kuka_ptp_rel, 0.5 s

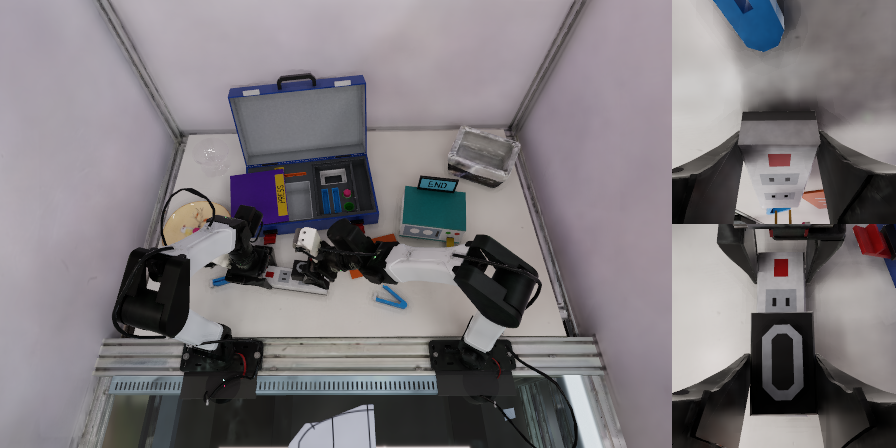R joints 57 97 50 13 -21 -12, 192 93 90, 12 85 -51, 99 -15 -1, 46. L joints -15 86 44 -48 2 -96, 207 208 20, -1 -4 -100, 99 -16 -1, 54. Camera -179 -3 962, 50 3 -86, 0 -100 -3

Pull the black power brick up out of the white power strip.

R: PTP_REL {A1 -5.66, A2 0.07, A3 8.37, A4 -10.58, A5 -7.06, A6 7.70}
R: GRIP(0.1)
L: PTP_REL {A1 -0.20, A2 -0.61, A3 0.73, A4 -1.23, A5 -0.01, A6 -0.10}
L: GRIP(16.3)
